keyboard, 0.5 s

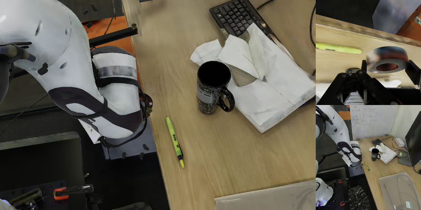R -45 931 597, 45 82 35, -54 -5 84, 66. Camera 1011, 0 84 53, 100 0 0

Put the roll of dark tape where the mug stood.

> d46 r18 s29 e5 l3 x41
